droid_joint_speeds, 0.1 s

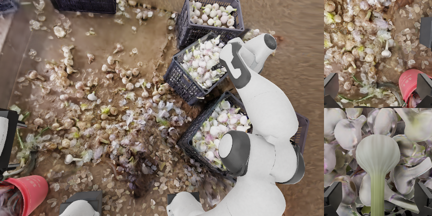R joints -19 47 0 -74 14 129 -98, 750 -486 292, 20 12 -97, 43 -90 -2, 77. L joints 1 -39 0 -128 1 87 46, 325 266 630, -3 2 -100, -100 1 3, 85. Camera 307 -27 1067, 24 -14 -96, -4 -99 14

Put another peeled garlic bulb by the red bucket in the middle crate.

[-0.03, -0.18, 0.00, -0.01, 0.00, -0.17, -0.01, 0.09, 0.00, 0.00, 0.00, 0.00, 0.00, 0.00, 0.00, 0.00]
